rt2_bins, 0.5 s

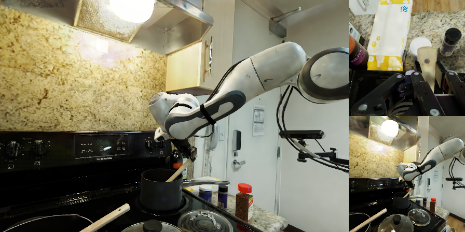R 651 -251 238, -16 -67 -72, -92 36 -13, 25. Camera 344 513 418, 47 -88 1, -88 -47 5

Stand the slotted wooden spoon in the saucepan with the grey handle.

0 133 136 122 118 134 127 255
